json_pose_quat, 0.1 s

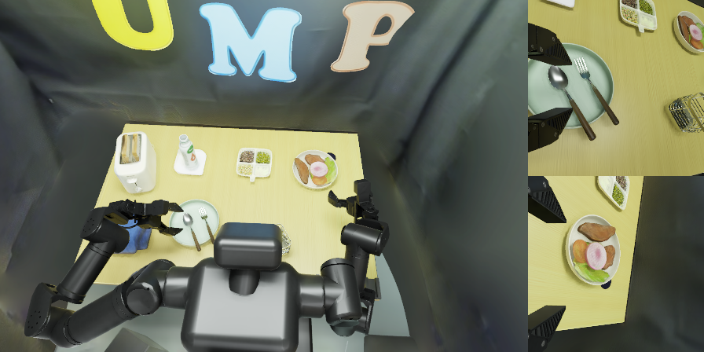R 484 -348 144, 80 20 -57, 25 -97 0, 108. L 311 281 149, 30 -47 -83, -95 -9 -29, 62. Camera -180 -42 1266, 53 1 -85, 4 -100 1
{"right": {"position": [0.484, -0.348, 0.144], "rotation": [0.057, -0.878, -0.110, -0.461], "gripper": 0.108}, "left": {"position": [0.311, 0.281, 0.149], "rotation": [0.067, 0.681, -0.671, 0.285], "gripper": 0.062}}

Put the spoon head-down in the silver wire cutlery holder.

{"left": {"position": [0.300, 0.271, 0.145], "rotation": [0.066, 0.634, -0.729, 0.248], "gripper": 0.053}}
